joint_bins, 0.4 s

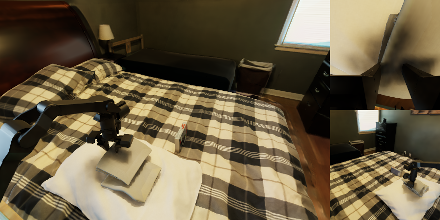R joints -4 134 111 -69 0 -25, 440 -31 141, -4 1 -100, 36 -93 -2, 30. Camera 101 -466 697, 74 38 -55, 47 -89 1

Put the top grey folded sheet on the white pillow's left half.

186 133 129 133 128 195 0
